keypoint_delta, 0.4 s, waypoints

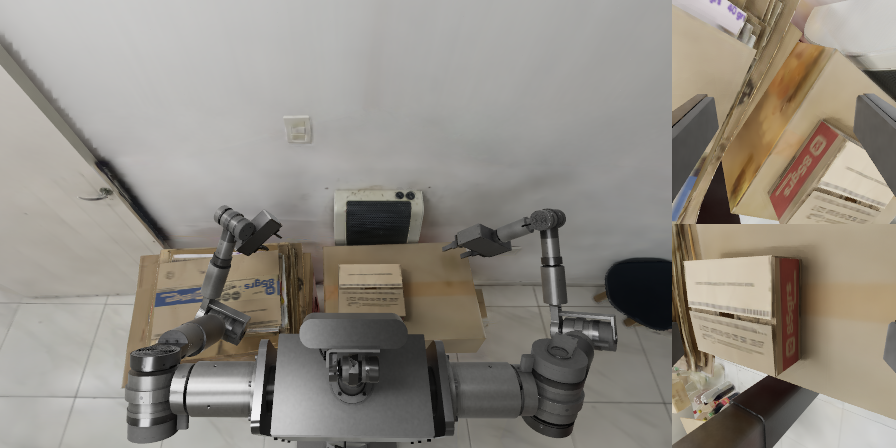R 379 1159 576, -57 82 9, 82 57 -2, 80. L -240 1179 629, 28 93 22, 75 -36 56, 55. Camera 1438, -1 86 51, 100 2 0

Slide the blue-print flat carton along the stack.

R500500500500500500500500500 L328500453393533507484495434
